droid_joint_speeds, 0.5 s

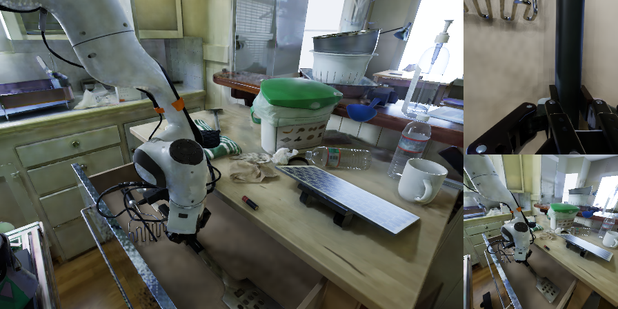R joints 16 24 -24 -144 71 156 15, 415 -70 -159, 10 23 -97, 99 1 10, 26. Camera 169 -529 389, 59 66 -46, 76 -65 2

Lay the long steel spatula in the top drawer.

[0.01, 0.00, -0.01, 0.00, -0.03, 0.01, 0.03, 0.51]
